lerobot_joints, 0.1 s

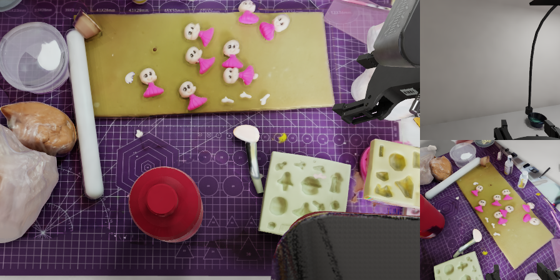R joints 32 115 -88 -111 -135 -111 157, 303 -85 139, 15 37 -92, 90 -44 -3, 62. L joints 10 -123 55 105 103 60 -119, 425 316 236, 93 -26 -26, -27 -96 2, 62. Camera 109 83 753, 20 1 -98, 3 -100 0
{"right_j1.pos": 31.7, "right_j2.pos": 114.9, "right_j3.pos": -87.9, "right_j4.pos": -111.5, "right_j5.pos": -134.8, "right_j6.pos": -111.0, "right_j7.pos": 157.2, "right_grip.pos": 100, "left_j1.pos": 10.0, "left_j2.pos": -123.0, "left_j3.pos": 55.5, "left_j4.pos": 105.1, "left_j5.pos": 103.4, "left_j6.pos": 60.4, "left_j7.pos": -119.2, "left_grip.pos": 100}

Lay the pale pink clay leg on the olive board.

{"right_j1.pos": 37.5, "right_j2.pos": 115.4, "right_j3.pos": -99.2, "right_j4.pos": -110.5, "right_j5.pos": -136.3, "right_j6.pos": -116.1, "right_j7.pos": 159.4, "right_grip.pos": 100, "left_j1.pos": 10.0, "left_j2.pos": -123.0, "left_j3.pos": 55.5, "left_j4.pos": 105.1, "left_j5.pos": 103.4, "left_j6.pos": 60.4, "left_j7.pos": -119.2, "left_grip.pos": 100}
